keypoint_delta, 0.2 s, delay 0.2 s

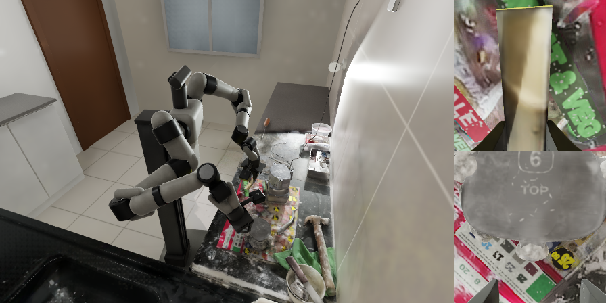R 60 684 545, 36 91 19, 46 1 -89, 43. L 119 756 868, 0 100 -1, -88 0 47, 21. Base. Camera 803, 0 56 83, 100 0 0

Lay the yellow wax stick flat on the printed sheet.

R500500500498500504502499496 L491523481504500499496499502 B500500499
